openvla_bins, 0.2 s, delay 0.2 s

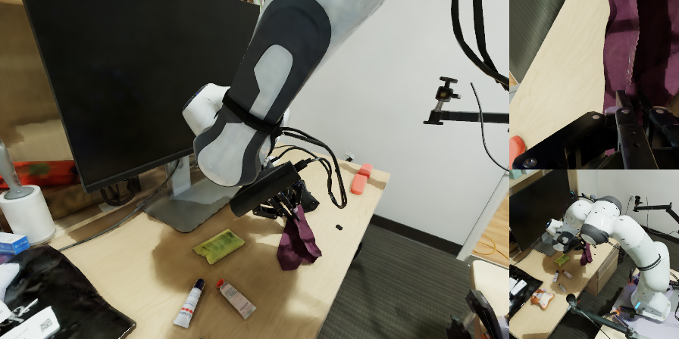R 90 111 588, 56 69 45, -82 55 18, 9. Camera 421, 5 -89 -46

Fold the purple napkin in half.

142 125 128 128 128 126 0
